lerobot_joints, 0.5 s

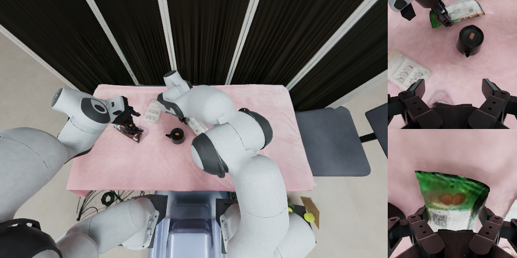R joints 26 49 5 -84 -11 108 -54, 544 25 21, -29 -30 -91, 69 -72 2, 73. L joints 30 -14 -16 -151 -43 132 69, 425 270 199, 17 -43 -89, -93 -36 0, 85. Camera 142 -28 851, 37 3 -93, 6 -100 -1
{"right_j1.pos": 25.6, "right_j2.pos": 48.6, "right_j3.pos": 4.7, "right_j4.pos": -84.1, "right_j5.pos": -10.7, "right_j6.pos": 108.3, "right_j7.pos": -53.7, "right_grip.pos": 86, "left_j1.pos": 29.6, "left_j2.pos": -14.3, "left_j3.pos": -16.2, "left_j4.pos": -150.7, "left_j5.pos": -43.5, "left_j6.pos": 131.6, "left_j7.pos": 68.8, "left_grip.pos": 100}

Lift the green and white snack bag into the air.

{"right_j1.pos": 23.8, "right_j2.pos": 43.7, "right_j3.pos": 4.6, "right_j4.pos": -79.4, "right_j5.pos": -3.6, "right_j6.pos": 96.4, "right_j7.pos": -44.3, "right_grip.pos": 86, "left_j1.pos": 29.6, "left_j2.pos": -14.3, "left_j3.pos": -16.2, "left_j4.pos": -150.7, "left_j5.pos": -43.5, "left_j6.pos": 131.6, "left_j7.pos": 68.8, "left_grip.pos": 100}
